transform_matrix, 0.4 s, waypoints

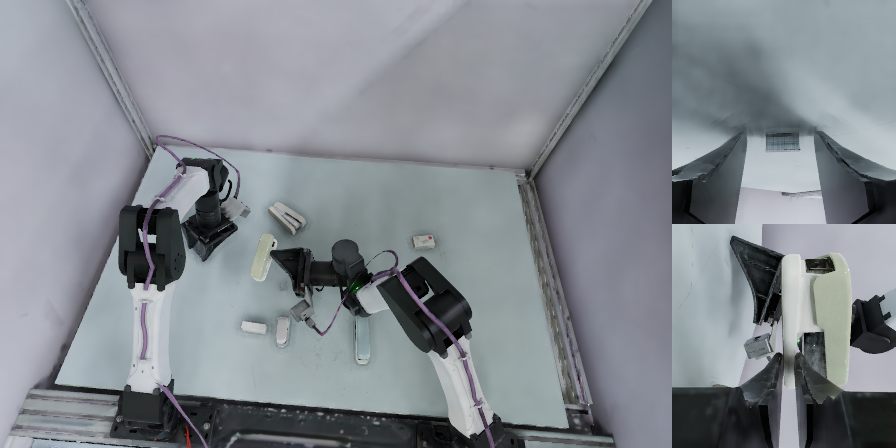R 352 125 100, 1 99 -11, -14 11 99, 9. L 405 338 12, -18 12 -98, -61 -79 1, 49. Camera -84 -28 938, 54 2 -84, 7 -100 2
right matrix: -0.991 -0.136 0.005 0.352 -0.010 0.107 0.994 0.125 -0.135 0.985 -0.107 0.100; gripper: 0.009
left matrix: 0.774 -0.608 -0.177 0.405 -0.596 -0.794 0.120 0.338 -0.213 0.013 -0.977 0.012; gripper: 0.049

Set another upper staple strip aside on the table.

right gripper: 0.000
left matrix: 0.802 -0.576 -0.158 0.406 -0.568 -0.817 0.100 0.334 -0.187 0.009 -0.982 0.060; gripper: 0.050
